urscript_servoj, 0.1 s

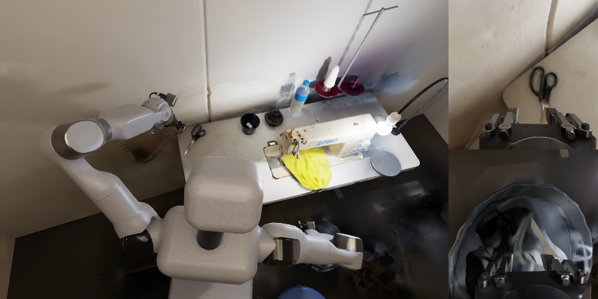R joints -53 31 -47 63 77 -12 25, 189 -604 337, 16 -39 -90, 5 -91 41, 44. L joints 90 62 -46 -105 -147 32 -5, 535 200 919, 38 -14 -91, -34 -94 0, 40. Camera -149 -35 1943, 50 2 -87, 8 -100 3
servoj([-0.9292, 0.5343, -0.8263, 1.0992, 1.3469, -0.2172, 0.4357]) # right
rq_move(128) # right
servoj([1.5625, 1.0823, -0.8074, -1.8384, -2.5692, 0.5596, -0.0920]) # left
rq_move(139) # left

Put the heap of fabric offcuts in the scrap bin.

servoj([-0.9331, 0.4913, -0.8204, 1.1729, 1.3605, -0.2273, 0.4604]) # right
rq_move(126) # right
